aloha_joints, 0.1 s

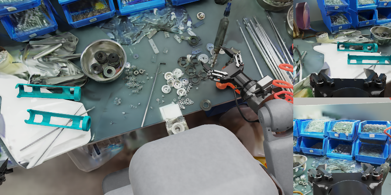R joints -97 62 72 136 39 -35 -26, 420 -317 199, 93 28 -25, 29 -96 1, 88. L joints 135 -50 -110 -123 -56 33 48, 301 440 185, 75 -32 -57, -38 -92 2, 88. Camera 59 27 1076, 30 -10 -95, -31 -95 0
[2.360, -0.879, -1.924, -2.147, -0.985, 0.568, 0.840, 1.00, -1.692, 1.090, 1.260, 2.366, 0.675, -0.611, -0.450, 1.00]

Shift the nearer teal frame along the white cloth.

[2.360, -0.879, -1.924, -2.147, -0.985, 0.568, 0.840, 1.00, -1.684, 0.997, 1.241, 2.338, 0.704, -0.590, -0.477, 1.00]
